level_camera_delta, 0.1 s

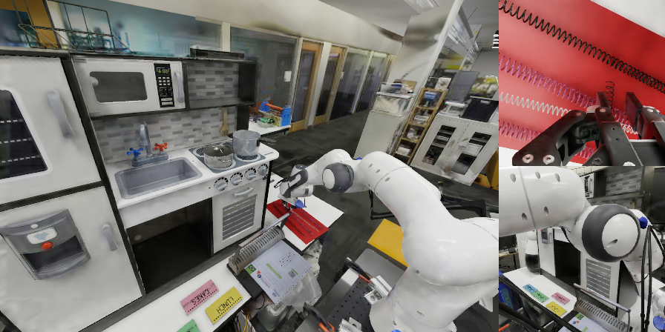R 303 850 1003, -4 99 15, -84 -11 53, 23. Camera 907, 3 48 88, 100 -6 0

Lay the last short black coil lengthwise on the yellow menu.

R499507506501500502501
